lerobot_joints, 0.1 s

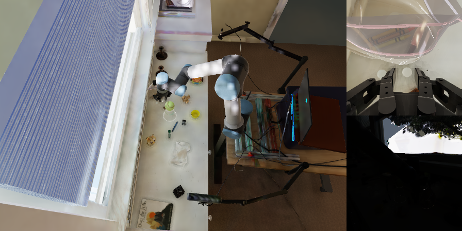R joints -204 -72 115 -137 -93 42, 537 -105 29, 4 -8 -100, -91 -41 -1, 34. Camera 397 728 1404, 3 -46 -89, -100 -8 0
{"j1.pos": -203.7, "j2.pos": -72.5, "j3.pos": 115.1, "j4.pos": -136.7, "j5.pos": -93.2, "j6.pos": 42.1, "grip.pos": 40}

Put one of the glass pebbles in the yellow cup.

{"j1.pos": -203.8, "j2.pos": -72.0, "j3.pos": 115.5, "j4.pos": -137.3, "j5.pos": -93.2, "j6.pos": 42.0, "grip.pos": 40}
